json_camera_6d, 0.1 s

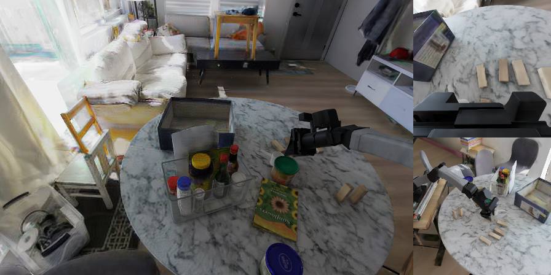R 347 71 823, -33 14 93, 94 8 32, 42. Camera 587, 5 -78 -62
{"arm": {"position": [0.347, 0.071, 0.823], "rotation": [0.029, -0.986, 0.163, 0.943, 0.081, 0.322], "gripper": 0.042}}

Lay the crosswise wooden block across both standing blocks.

{"arm": {"position": [0.347, 0.081, 0.832], "rotation": [0.011, -0.983, 0.183, 0.946, 0.069, 0.317], "gripper": 0.042}}
